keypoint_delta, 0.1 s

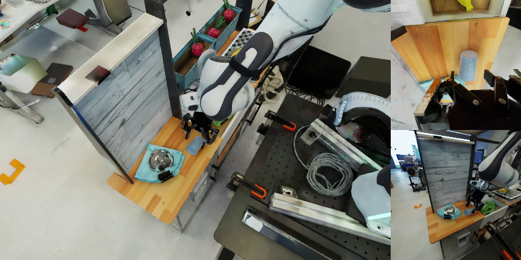R -2 798 424, -23 92 -32, 84 1 -55, 68. Camera 848, 0 86 52, 100 0 0

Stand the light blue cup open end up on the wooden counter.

R484483476537517543529515547
